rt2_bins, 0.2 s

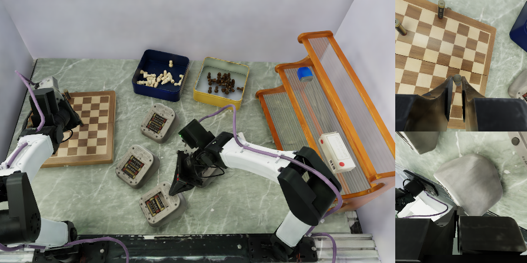R 158 18 82, -11 58 -81, -11 -82 -57, 0. L 392 338 118, 81 8 -58, 28 -92 27, 13. Camera -171 -6 968, 51 -5 -86, -2 -100 5

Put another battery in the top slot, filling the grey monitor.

0 128 128 128 128 128 128 255 110 91 128 96 152 130 255
